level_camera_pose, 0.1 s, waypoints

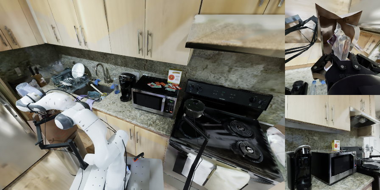R -907 762 833, -10 95 28, -91 -20 35, 50. Camera 956, 0 57 82, 100 0 0
R273690458490595528409480535050

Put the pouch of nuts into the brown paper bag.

R270707459492595530409481536011
